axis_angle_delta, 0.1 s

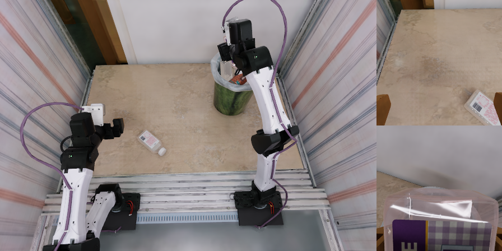R 496 -187 419, 87 -8 -49, 12 -93 36, 63. L 258 313 264, 82 3 -57, 4 -100 -1, 92. Camera -161 -1 969, 49 -1 -87, -2 -100 0

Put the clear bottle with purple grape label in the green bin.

right position: 3.6 -4.0 2.2; rotation: 0.74 -0.60 -0.32 16.2; gripper: 2.3
left position: 0.0 0.0 0.0; gripper: 9.2
